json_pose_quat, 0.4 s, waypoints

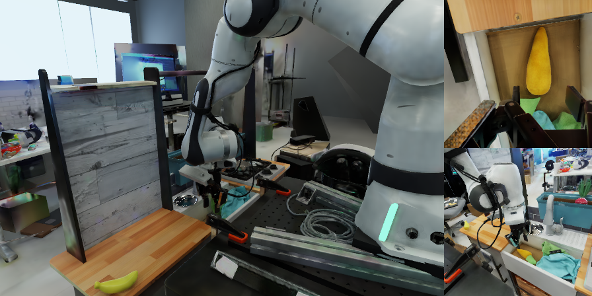R 555 -118 11, 1 0 -100, 99 -11 1, 51. Camera 4 569 509, 57 -77 -29, -81 -59 0
{"arm": {"position": [0.555, -0.118, 0.011], "rotation": [0.004, 0.747, 0.665, 0.001], "gripper": 0.051}}

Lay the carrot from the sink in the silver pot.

{"arm": {"position": [0.562, -0.119, -0.070], "rotation": [-0.002, 0.747, 0.665, 0.005], "gripper": 0.052}}
